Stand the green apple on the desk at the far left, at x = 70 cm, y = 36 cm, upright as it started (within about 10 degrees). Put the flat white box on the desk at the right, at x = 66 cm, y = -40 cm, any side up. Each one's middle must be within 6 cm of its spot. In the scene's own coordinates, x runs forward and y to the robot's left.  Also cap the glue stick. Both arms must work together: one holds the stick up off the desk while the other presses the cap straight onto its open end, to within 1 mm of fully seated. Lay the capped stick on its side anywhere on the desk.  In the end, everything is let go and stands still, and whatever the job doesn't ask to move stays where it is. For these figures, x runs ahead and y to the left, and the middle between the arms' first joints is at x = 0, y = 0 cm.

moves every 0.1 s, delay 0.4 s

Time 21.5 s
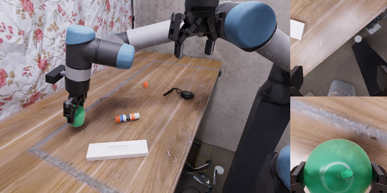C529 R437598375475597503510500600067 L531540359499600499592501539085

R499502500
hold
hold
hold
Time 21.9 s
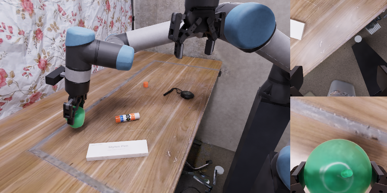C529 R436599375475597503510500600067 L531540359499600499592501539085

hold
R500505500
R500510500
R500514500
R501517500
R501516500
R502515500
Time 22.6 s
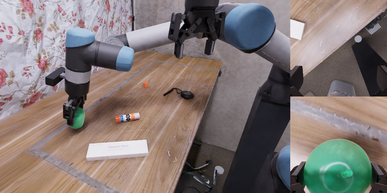C529 R436599375474597503510500600067 L531540359499600499592501539085

R502511500
R502508500
R502506500
R502505500
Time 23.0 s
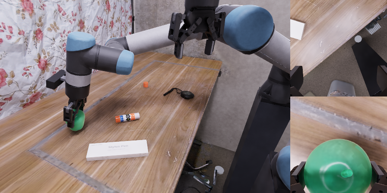C529 R436602375474597503510500600067 L531540359499600499592501539085

R502504500
R502503500
R502503500
R502503500
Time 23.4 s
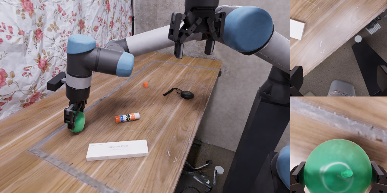C529 R436604375474597503510500600067 L531540359499600499592501539085

R502503500
R502502500
R502502500
R502502500
R502502500
R502502500
R502502500
R502502500500500499518
R502502500500500499518
R502502500500500499518
R502502500500500499518
R506485500500500499517
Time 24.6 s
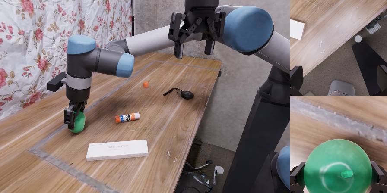C529 R436604375474596503510500600067 L531540359499600499592501539085

R510468499
R518443503
R525421506500502500500
R534428529500508498500
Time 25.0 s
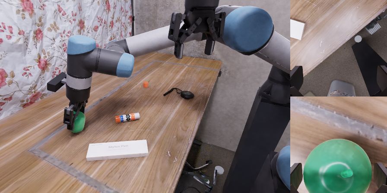C529 R436604375474597503510500600083 L531540359499600499592501539085

R541441552500514496500
R547462573499519495500
R551478587499523494500
R554488594498524494500 L490511505500509500468
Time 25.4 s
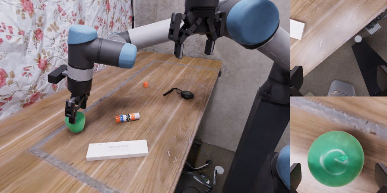C529 R440595376476597503510500599085 L531540359499600499592501539085

R556493597498525493500 L481522511500518500468
R558496598497526493500 L466539519500531500468
R560497597497526494500 L455553526500542500490
R562498596496526494500 L446564530500550500476
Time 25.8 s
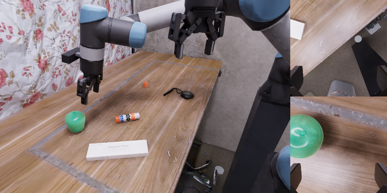C529 R450586390481598505523499597085 L531540359499600499592501538085

R564499594496526494500 L441570533500555500492
R566499593496526494468 L438574534500557499500
R567499592495526495468 L437575535500559499500
R567504590495525495468 L436576535500559499500
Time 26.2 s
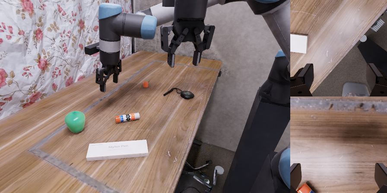C529 R465586413489599506543499590085 L525547363499600499599501517057

R567509589495524496490 L436576535500560499500
R561519582496521497480 L435576536501560500500
R556528575497517498494 L435576536501560500500
R544531560498512499500 L439571534501556500500
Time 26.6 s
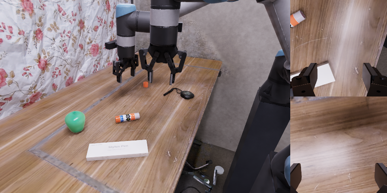C529 R480588435496600504561499579079 L510564371499600499595500470053

R534531547498508499500 L443566532500552500500
R523525533499505500500 L453554527500542500500
R515519523500503500500 L461544522500534500500
R508512515 L471532516500525500500
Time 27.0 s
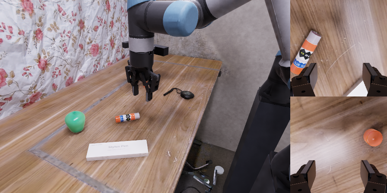C529 R496593455500600501574499567053 L495583380500600500569500428053

R505507509 L478524512500518500500
R502503506 L486515508500512500500
R501501504 L491509505500507500500
R501500503 L494504503500504500500
